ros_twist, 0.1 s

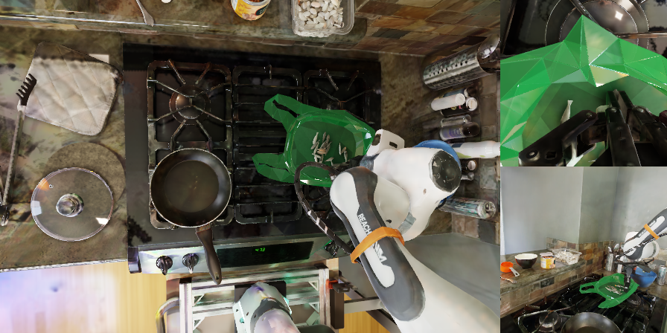R 436 -195 72, 0 0 -100, -39 92 0, 7. Camera 452 209 770, -1 -21 -98, 0 -98 21

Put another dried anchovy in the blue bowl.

twist: {linear: {x: -0.001, y: 0.000, z: 0.060}, angular: {x: 0.00, y: 0.00, z: 0.00}}
gripper: {position: 0.000}
